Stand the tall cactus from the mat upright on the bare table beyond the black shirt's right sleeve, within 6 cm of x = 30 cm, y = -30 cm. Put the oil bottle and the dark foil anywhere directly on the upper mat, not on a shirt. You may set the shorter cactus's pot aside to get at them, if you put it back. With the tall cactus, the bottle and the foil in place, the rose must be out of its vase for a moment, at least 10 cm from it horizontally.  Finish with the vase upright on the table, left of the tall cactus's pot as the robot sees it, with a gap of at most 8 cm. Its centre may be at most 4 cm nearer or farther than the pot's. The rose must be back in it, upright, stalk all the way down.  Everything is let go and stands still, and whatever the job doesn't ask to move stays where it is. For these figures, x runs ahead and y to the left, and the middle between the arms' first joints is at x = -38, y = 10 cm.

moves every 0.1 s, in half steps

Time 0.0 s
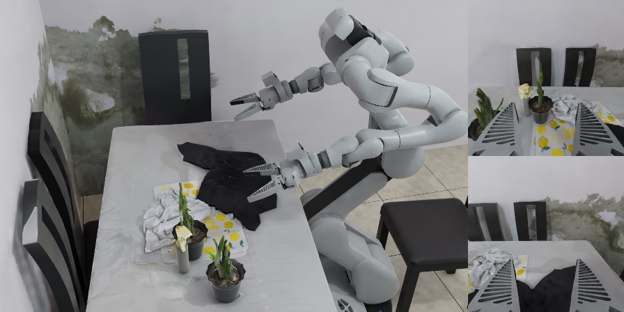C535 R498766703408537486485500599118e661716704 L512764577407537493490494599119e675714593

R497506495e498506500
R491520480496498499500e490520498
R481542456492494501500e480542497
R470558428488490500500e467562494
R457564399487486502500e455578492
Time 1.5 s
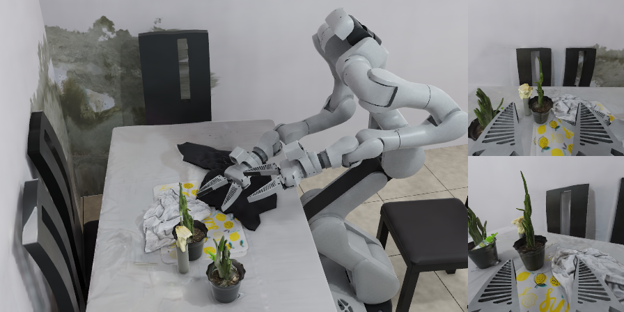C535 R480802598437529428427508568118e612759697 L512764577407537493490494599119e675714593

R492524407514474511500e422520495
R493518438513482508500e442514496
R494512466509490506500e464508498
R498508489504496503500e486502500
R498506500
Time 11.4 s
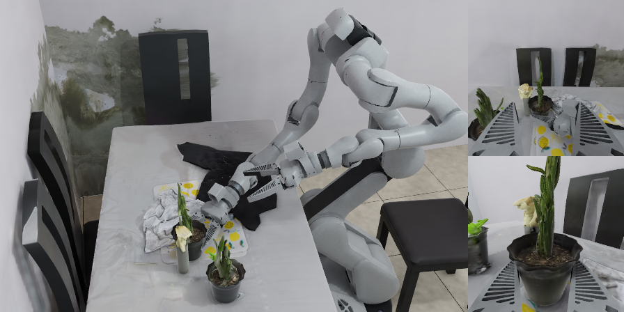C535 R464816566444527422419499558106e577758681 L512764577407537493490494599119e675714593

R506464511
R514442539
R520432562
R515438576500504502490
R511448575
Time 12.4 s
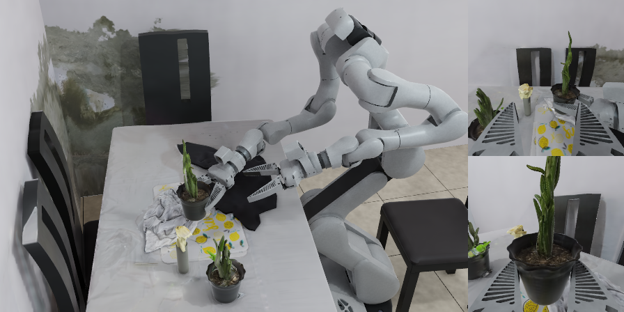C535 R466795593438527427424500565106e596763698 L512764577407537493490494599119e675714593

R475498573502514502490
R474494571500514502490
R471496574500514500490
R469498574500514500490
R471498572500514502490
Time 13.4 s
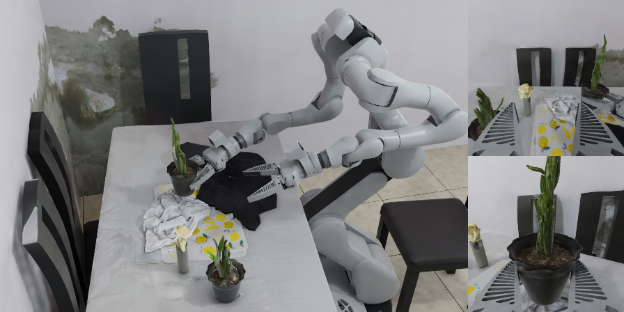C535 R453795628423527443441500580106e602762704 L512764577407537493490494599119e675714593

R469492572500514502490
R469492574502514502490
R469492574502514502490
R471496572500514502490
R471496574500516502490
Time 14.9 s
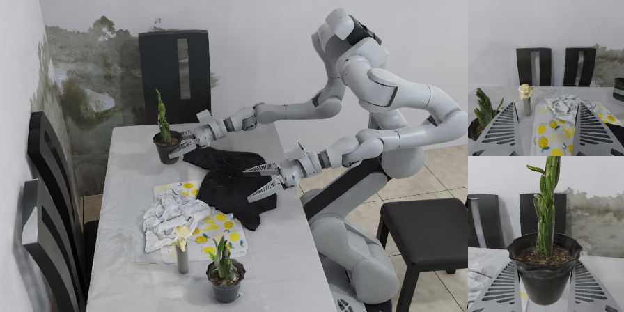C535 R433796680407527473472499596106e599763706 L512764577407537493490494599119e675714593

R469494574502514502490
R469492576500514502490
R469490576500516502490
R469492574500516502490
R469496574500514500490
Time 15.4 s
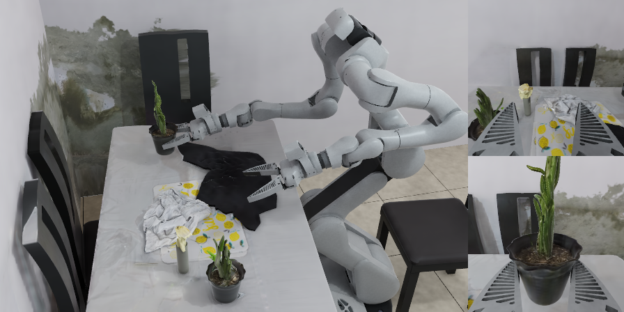C535 R426796698405527484484500599106e595763706 L512764577407537493490494599119e675714593

R469496576502514500490
R469502574502514502490
R471508576502514502490
R471506574502512502490
R475518565499510504490
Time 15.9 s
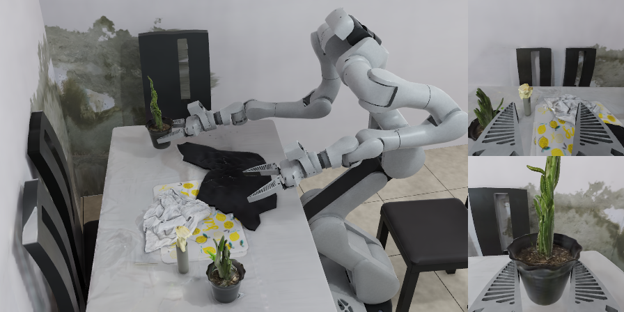C535 R420800714404528494494500600106e589764706 L512764577407537493490494599119e675714593

R480534555499508504490
R484540548
R488516532
R490512525
R492518521
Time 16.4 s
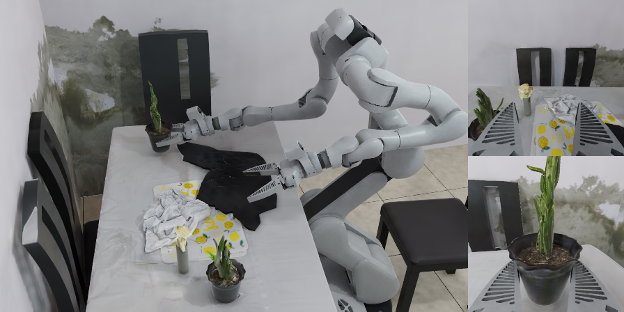C535 R418809721404527496496500600106e584764707 L512764577407537493490494599119e675714593

R494522523
R492512521
R493502517
R493500515
R493502515
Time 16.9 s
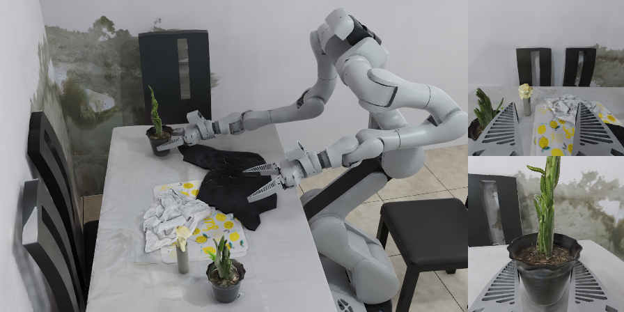C535 R418816723404528496496500600106e582764707 L512764577407537493490494599119e675714593

R494502513
R492498513
R492498511
R494500511
R496502510
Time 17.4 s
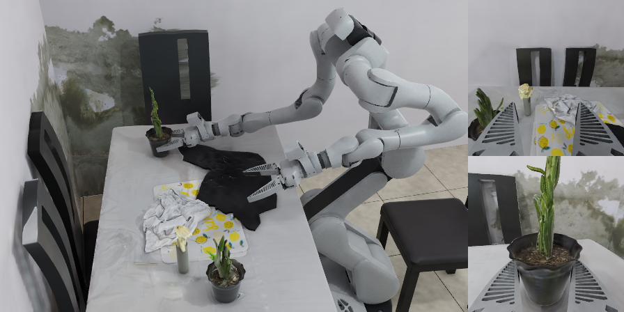C535 R418817723404526497497501600106e580764707 L512764577407537493490494599119e675714593

R496502510
R498502510
R499502508
R499502508
R501502508
R501502508
R501502508
R501502506
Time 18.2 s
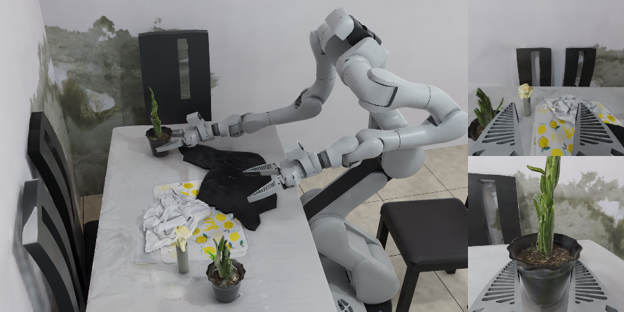C535 R417817724403526497496500600106e580764707 L512764577407537493490494599119e675714593

R499500506
R499500506
R499500504
hold
hold
R500500502500502500514
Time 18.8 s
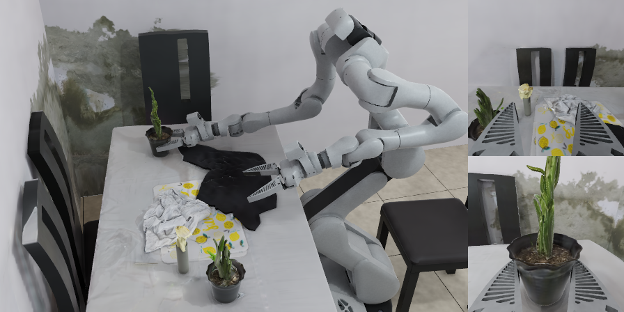C535 R417817724403526497497500600106e579763707 L512764577407537493490494599119e675714593

R500500500500502500514
R500500498500500500513
R501500496
R501500496
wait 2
R519498497
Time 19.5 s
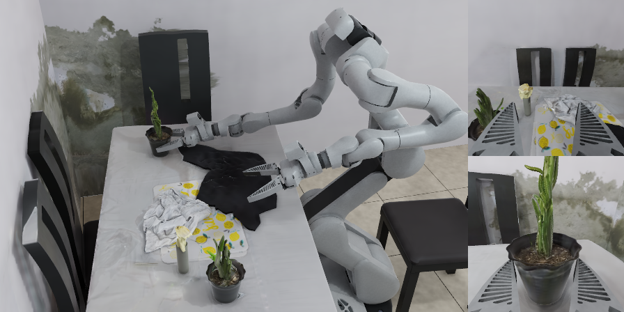C535 R418817724403526498497499600118e581763707 L512764577407537493490494599119e675714593

R539496499
R561498500
R571496502
R575490503
R573484502
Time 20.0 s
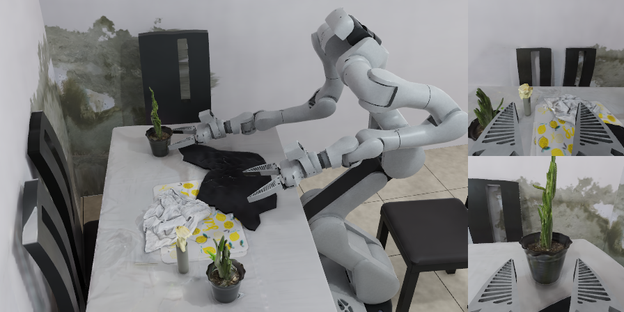C535 R432813724403525497497499600118e595763708 L512764577407537493490494599119e675714593

R563468501
R553454499
R543456499
R538460494498500498482 L500500500500500500460
R532462491498500498482 L500500500500500500460
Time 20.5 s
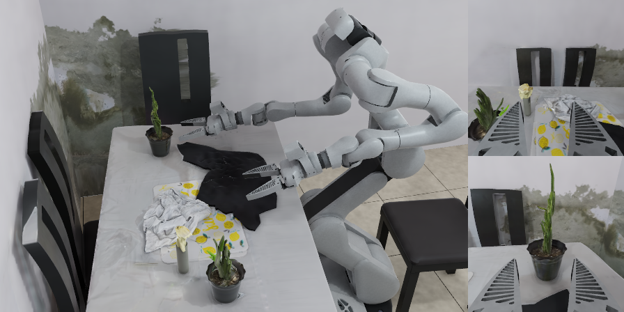C535 R443801723404526497497499600103e609761709 L512764577407537493490494599086e675714592

R526468492500502500492 L500500500500500500476
R521476496
R517482493 Le500498488
R512488492 Le500498488
R509492493498500498495
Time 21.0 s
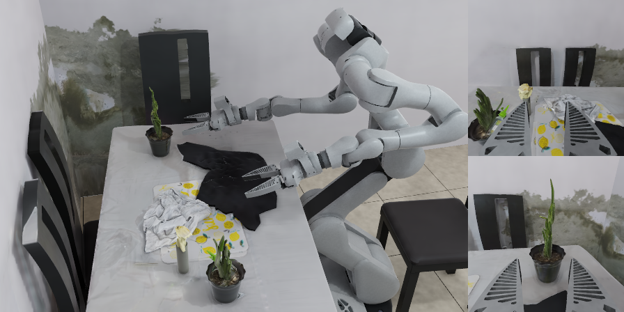C535 R447795722403526498498499600098e615759708 L512764578407537493490494599074e675714591

R509492493498500500495
R509490493
R507490493
R507490493
R507494493
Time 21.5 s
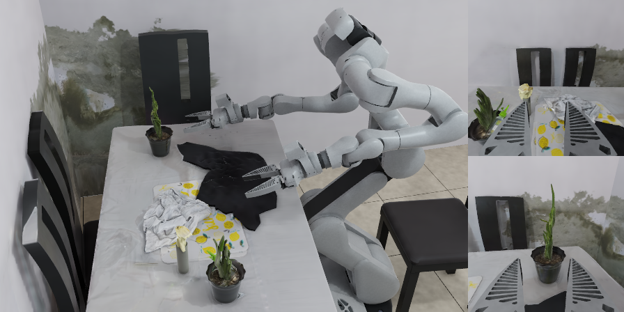C535 R448793722403526498498499600094e617758708 L512764577407537493490494599074e675714591

R507494493
R505498495
R503502494
R501504494
R501502496
R501502496
R501502496
R501502496
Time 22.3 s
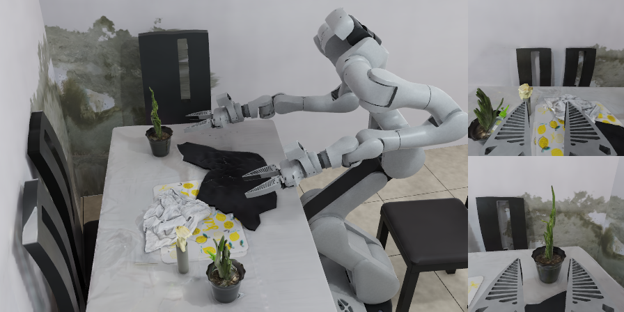C535 R449792721403526498498499600094e617758708 L512764577407537493490494599074e675714591

hold
hold
hold
L497508493e496508501
L487530480500494500500e486532502
L472556463498488498500e469566505
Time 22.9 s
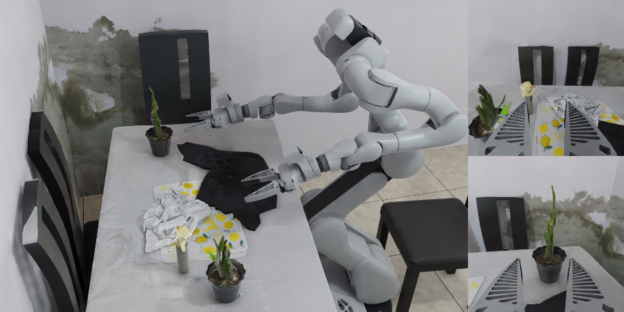C535 R449792721403526498498499600094e617758708 L510769574408537490487495599074e672718591

L456580448498484498500e450592506
L440594439498482498500e430608506
L423598440498480498500e412614505
L410594446498480498500e398612505
L402584455501484496500e390602503
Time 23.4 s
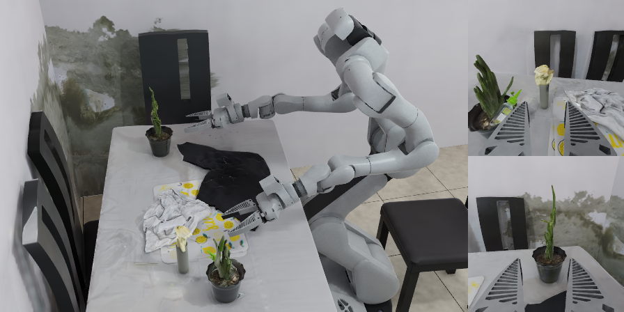C535 R449792721403526498498499600094e617758708 L495793560412540474471496596074e654743592

L401568464501486496500e388586503
L407548476500488498500e398568503
L423532487500492500500e418548502
L450516493e447528501
L478504498e476512500
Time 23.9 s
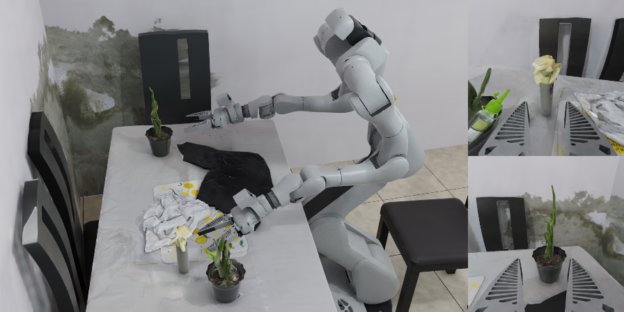C535 R449792721403526498498499600094e617758708 L478804555415541468463496593074e635756592

L494500501
hold
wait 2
L483508495
L468516488
L453522480
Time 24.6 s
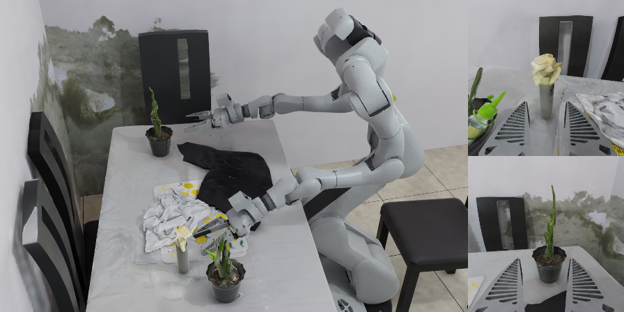C535 R449792721403526498498499600094e617758708 L473806553415542468463497593074e630758591

L447522481
L459510489
L465504490
L465508490
L467508490e469506480
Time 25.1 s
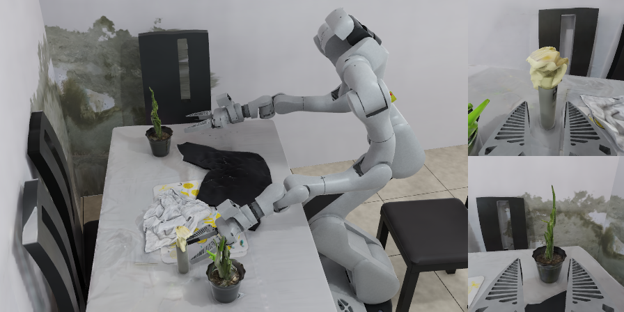C535 R449792721403526498498499600094e617758708 L465811549415542468463497593074e621761589

L471504493e475504481
L481500495
L482500497
L484500497
L486500498
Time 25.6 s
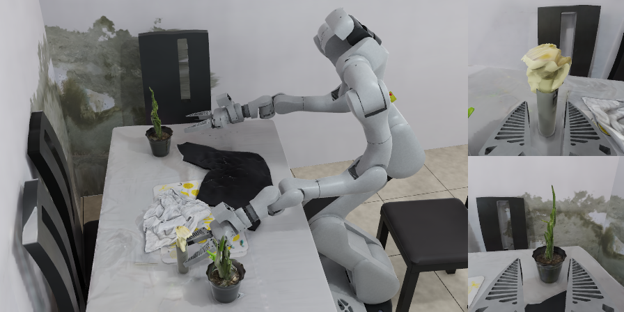C535 R449792721403526498498499600094e617758708 L460812548415542468463497593074e617762586

L487500496
L487500496
L487500496
L489500496
L494498499500500500494
